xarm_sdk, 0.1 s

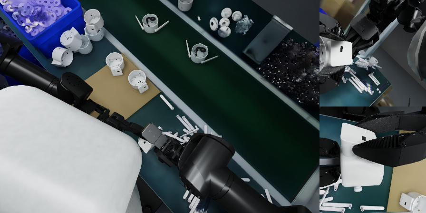R 214 -48 154, 0 34 -94, 100 3 1, 13. L 177 -13 224, 21 -96 -16, -67 -2 -74, 51. Camera 181 -77 896, 20 17 -96, 66 -75 0
right.set_servo_cartesian([213.6, -47.6, 154.0, 179.5, -20.0, 91.8])
right.set_gripper_position(117)
left.set_servo_cartesian([177.5, -12.6, 223.9, -102.2, -41.0, -159.7])
left.set_gripper_position(472)

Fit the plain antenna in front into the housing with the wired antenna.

right.set_servo_cartesian([213.7, -45.9, 155.9, 179.3, -20.4, 92.0])
right.set_gripper_position(0)
left.set_servo_cartesian([177.4, -12.6, 224.0, -102.2, -41.0, -159.7])
left.set_gripper_position(310)
